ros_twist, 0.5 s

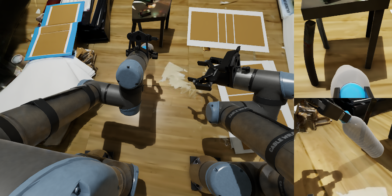R 411 -163 201, 43 75 -50, 87 -50 0, 87. L 520 50 194, 78 -7 -62, -9 -100 0, 31. Camera 80 -5 757, 34 5 -94, 5 -100 -3

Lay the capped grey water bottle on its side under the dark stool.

right_twist: {linear: {x: 0.000, y: 0.000, z: 0.000}, angular: {x: 0.00, y: 0.00, z: 0.00}}
right_gripper: {position: 0.088}
left_twist: {linear: {x: 0.025, y: -0.002, z: -0.043}, angular: {x: 0.00, y: 0.00, z: 0.00}}
left_gripper: {position: 0.000}
